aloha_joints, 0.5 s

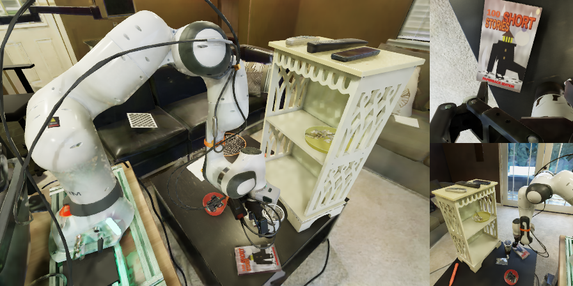R joints 3 57 -18 -126 -11 184 21, 450 -164 157, -1 -22 -97, 27 94 -22, 83. Camera 83 -487 912, 41 70 -59, 86 -52 -2
[0.058, 0.993, -0.316, -2.199, -0.186, 3.210, 0.361, 1.00]

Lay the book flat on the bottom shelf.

[0.102, 1.349, -0.342, -1.906, -0.120, 3.218, 0.424, 0.99]
